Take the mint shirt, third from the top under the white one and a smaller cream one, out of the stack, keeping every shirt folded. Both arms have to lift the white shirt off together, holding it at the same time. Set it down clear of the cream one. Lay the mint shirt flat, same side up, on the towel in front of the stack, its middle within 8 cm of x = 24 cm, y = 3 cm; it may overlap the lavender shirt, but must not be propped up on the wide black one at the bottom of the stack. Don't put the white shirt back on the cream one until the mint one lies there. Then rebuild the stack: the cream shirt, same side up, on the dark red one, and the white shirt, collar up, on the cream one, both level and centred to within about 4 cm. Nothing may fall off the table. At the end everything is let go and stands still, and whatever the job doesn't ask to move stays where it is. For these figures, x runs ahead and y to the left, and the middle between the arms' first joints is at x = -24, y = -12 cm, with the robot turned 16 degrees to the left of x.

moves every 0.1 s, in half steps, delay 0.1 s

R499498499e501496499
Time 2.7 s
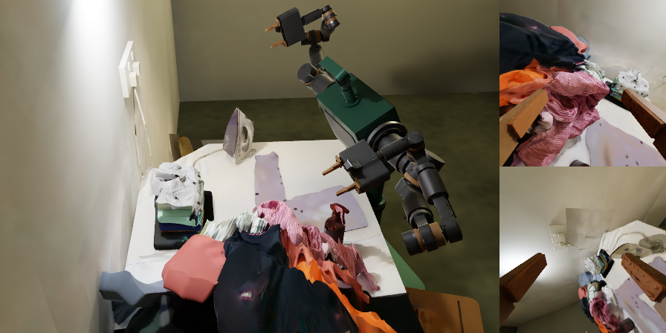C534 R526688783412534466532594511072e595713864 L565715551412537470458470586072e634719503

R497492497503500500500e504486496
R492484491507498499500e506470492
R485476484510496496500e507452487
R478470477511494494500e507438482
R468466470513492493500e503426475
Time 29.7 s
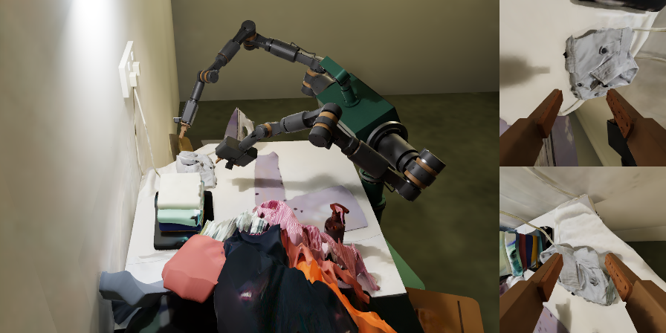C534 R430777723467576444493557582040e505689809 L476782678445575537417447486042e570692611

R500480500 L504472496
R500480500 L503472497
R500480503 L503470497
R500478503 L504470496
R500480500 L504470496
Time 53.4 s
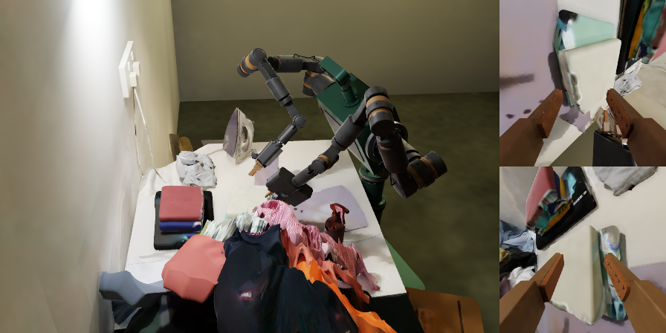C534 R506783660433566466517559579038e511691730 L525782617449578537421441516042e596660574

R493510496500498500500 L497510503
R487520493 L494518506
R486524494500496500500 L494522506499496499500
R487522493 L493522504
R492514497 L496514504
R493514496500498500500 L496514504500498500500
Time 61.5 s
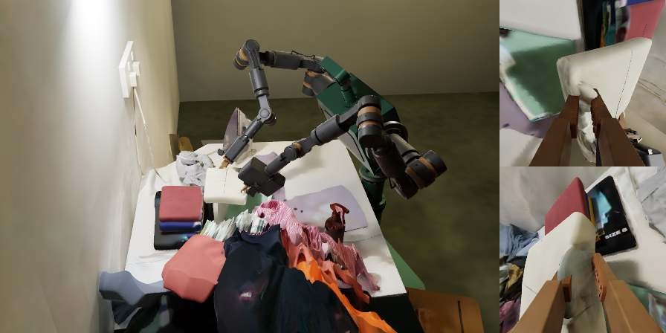C534 R474773649437566458507558581015e505688745 L499772616445578530419441507009e590665569

R473498493 L476500496
R473498490500498500490 L476500496
R473500490 L477502494500498500492
R473500493500498500490 L476502493
R473498493 L475502494500496500492
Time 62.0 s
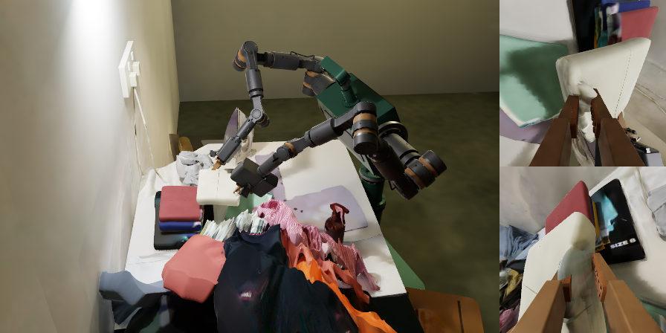C534 R467773647439566457505558581015e503690746 L492772615445578529419441505009e587669567

R473498493499498499490 L476502496
R475500491497496500490 L476500496
R472500491 L476500496500498500492
R472500491 L476500496
R473498493500498500490 L477502494500498500492
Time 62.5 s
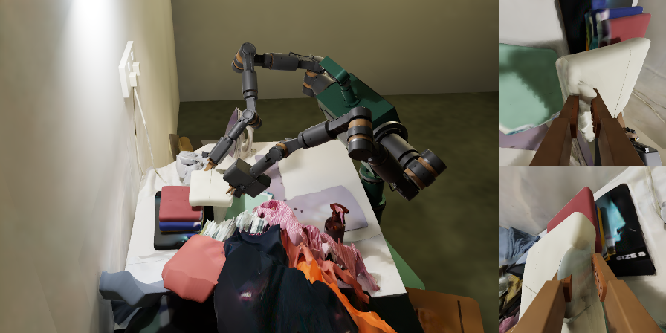C534 R460773645440566455503559581015e502692747 L486771613444578528419441503009e584673566

R473498493 L477502494
R472498491500498500490 L475500494500496500492
R472500491 L475502494
R473500493500498500490 L476502496
R473498493 L477502494500498500492
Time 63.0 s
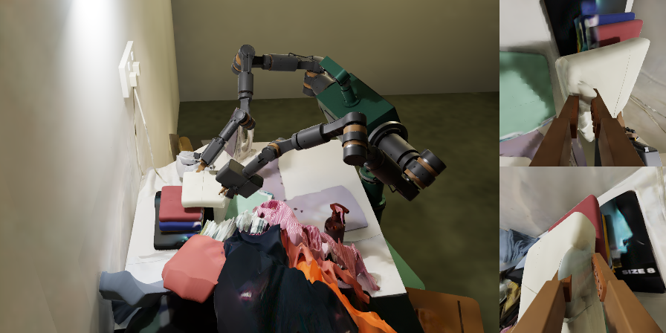C534 R452772643441566454501558581015e501694747 L479771612443578526419441501009e581677565

R473498493500498500490 L477502494
R475500491 L476500496500496500492
R473500493500498500490 L476502496
R472500491499496499490 L476502496
R472498491 L476502496501498499492
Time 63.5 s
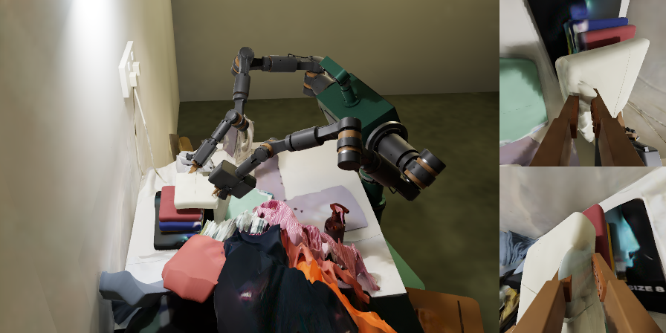C534 R445773641442566453499558582015e500696746 L473771610442578525419441499009e577681565

R473498493 L477502494
R475500491499498501490 L477502494500496500492
R475500491 L477504494
R477502494 L479504496
R480502494500498500490 L482504496
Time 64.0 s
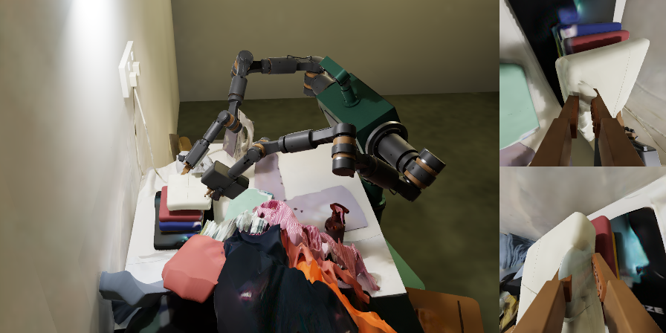C534 R438773639443566451498558581015e499699744 L466771609442578524419441497009e574686565

R480500494 L484502498500498500492
R483500494 L486502497
R487500496 L489502497
R490504496 L493508499
R493508499499498499490 L496512499500498500492
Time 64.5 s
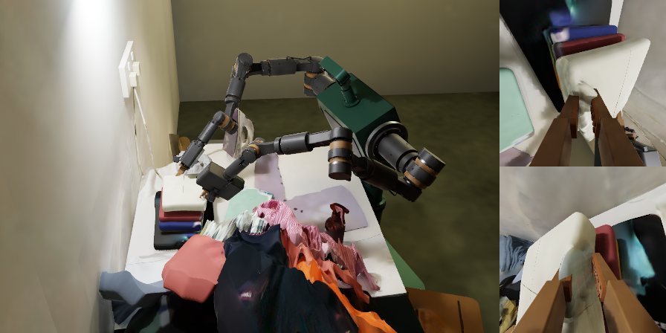C534 R434773637443566451496558581015e499701743 L463772608442578524420441496009e572689566

R496512499e504498493 L496512499
R496510499e506496492 L497510500
R496506499 L497510500
R496506499 L497508500
R496506499 L497508500
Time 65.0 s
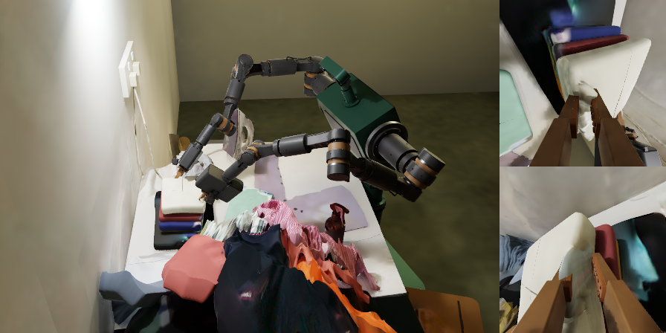C534 R433776637444566450496558581015e499702742 L462774608442578523419441495009e571691566

R497506500 L499508499
R499506499 L499508499
R499504499 L497506500
R497504500 L497506500
R497504500 L499504499
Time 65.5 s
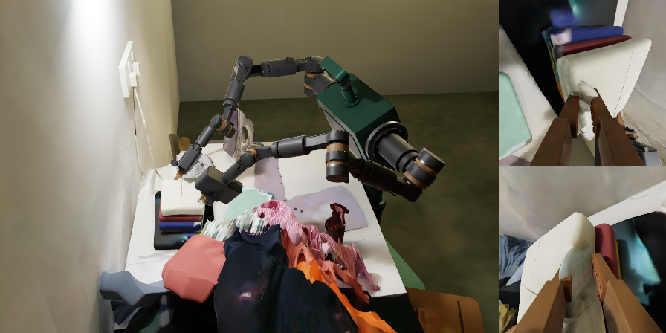C534 R432777637444566450496558581015e499703741 L461776608442578523419441495009e570692566

R499504499 L500504500
R499504499 L500506500
R497504500 L499506499
R499504499 L497504500
R499502499 L499504501
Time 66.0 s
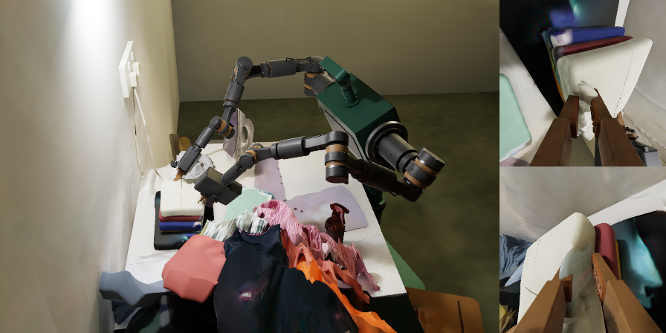C534 R432778637444566450496558581015e499704741 L461777607442578523419441495009e570693566

R497502500 L499506499
R499504499 L499506499
R499504499 L500506500
L500502500
hold
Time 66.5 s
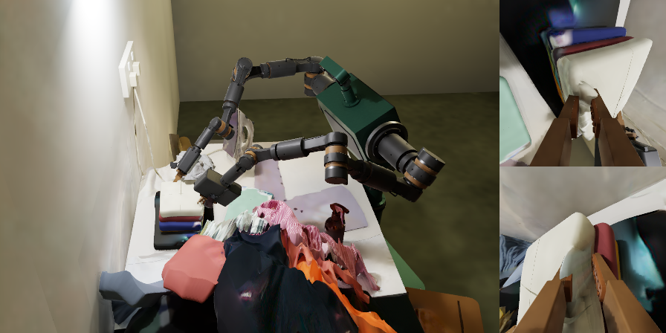C534 R432779637444566450496558581014e499705741 L460778607442578523419441495009e569693567

hold
hold
R499500499500500500527 L500500500500498500534
R499500499500500500527 L500500500500498500534
R500500500500500500520 L500500500500500500527
R500500500500500500508 L500500500500500500515
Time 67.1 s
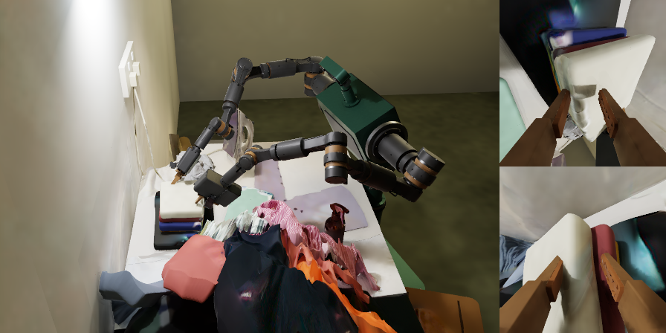C534 R431779637444566450496558581036e499705740 L460779607442578523419441496032e569693567

hold
hold
hold
hold
R504490504 L504490499
R510482510 L510478496
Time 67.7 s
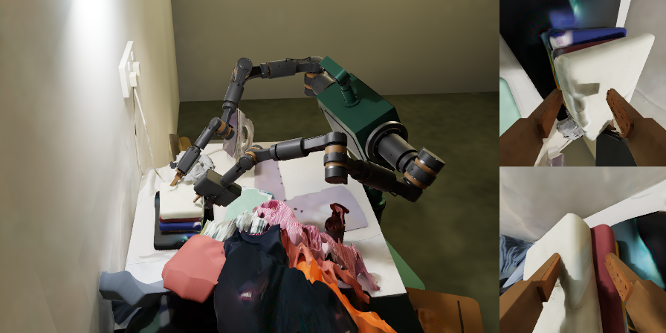C534 R432779637444566450496558581040e499705741 L460778607442578523419441496042e569693567

R513476510 L511472494
R510476510 L511472494
R508478509 L510476496
R507476507 L507476496
R503474506 L506472497
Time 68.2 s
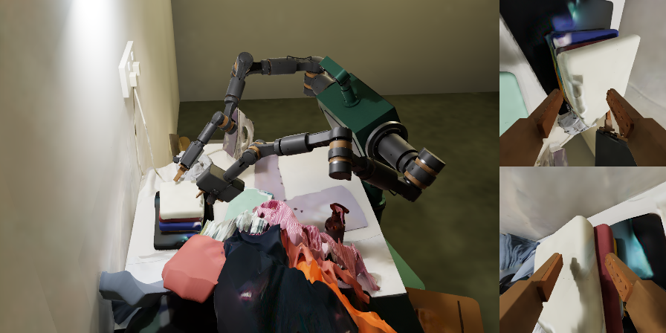C534 R434774638444566449495558581040e499700743 L463773607442578522420441496042e572689566

R501472504 L504470499
R504472504 L504470499
R506474503 L506474497
R503474503 L506474497
R503474503 L506472497
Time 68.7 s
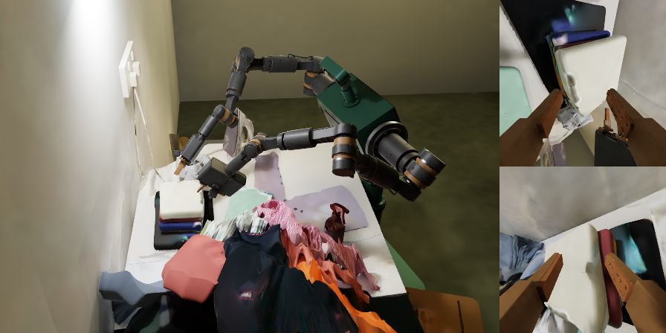C534 R436767640444566450496559581040e500695745 L465766606442578522419441496042e575685565

R503472503 L503470497
R503472503 L503472497
R503474503 L504476499
R500486503 L501486499
R500494500e507490496 L500494500
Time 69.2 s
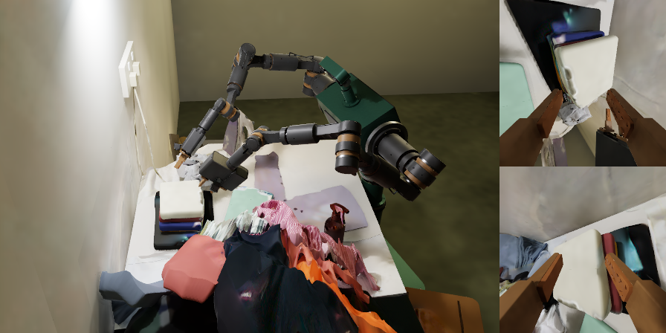C534 R436761640444566450496559581040e501692747 L466760606442578523419441496042e577682564

Re507490496
hold
hold
hold
R493498507e499498507
R476494524497498506500e496494521
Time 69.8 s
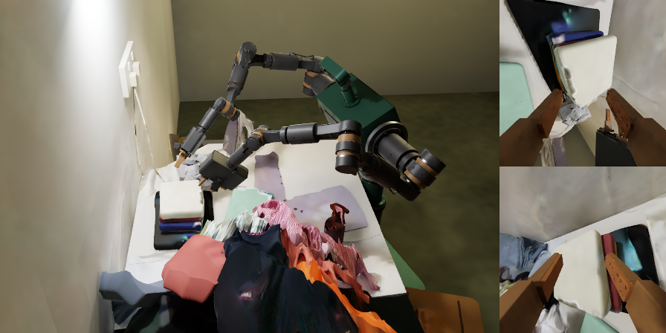C534 R436760641444566450496559581040e502691748 L466759606442578523419441496042e577682564

R452486548496496510500e493488544
R434486576496494510500e490484564
R431488598496492510500e491482582
R435496623497492508500e494480596
R448508641499490504500e499480607
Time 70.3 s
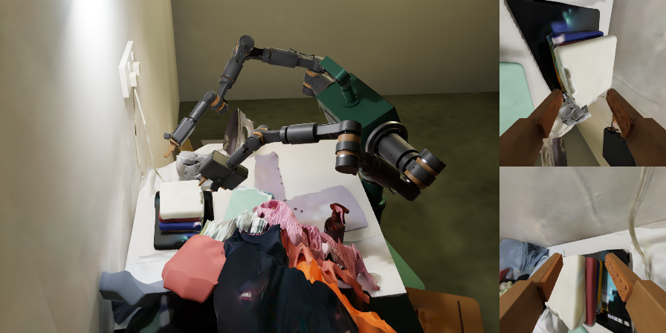C534 R425757654443560444487561578040e500688759 L466759606442578523419441496042e577682564

R466522657500488497500e506484615
R490538667500486492500e512486617
R513548667499488484500e519492619
R534556663500490480500e519506625
R558568670500488475500e526510626
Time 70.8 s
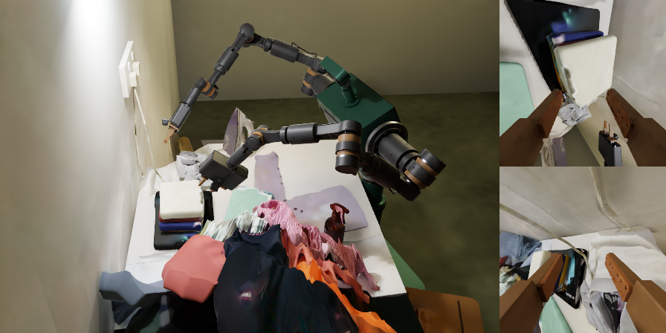C534 R421765696455561435479563575040e503683788 L466759606442578523419441496042e577682564

R562562649499492473500e529508601
R564546605499492476500e526506572
R552536578499496482500e521506552
R531520546497498489500e512504533
R511506517e504502513
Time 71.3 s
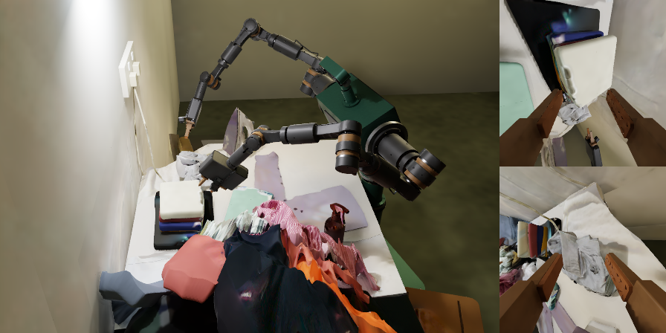C534 R436779726473568432487568573040e509685810 L466759606442578523419441496042e577682564

R501500504
hold
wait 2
L498504518501500499500e494502511
L495518572504500499500e481506544
L496536639510500499500e467512586
